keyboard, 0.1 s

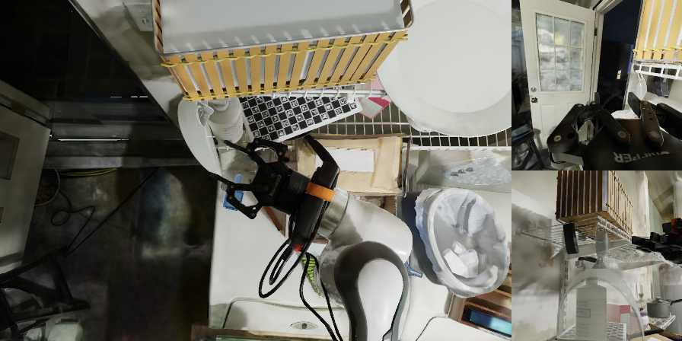R -59 575 110, -91 -7 42, 42 -8 90, 56. Camera 1202, 0 99 16, 100 0 0

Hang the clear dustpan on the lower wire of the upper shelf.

> s1 x1
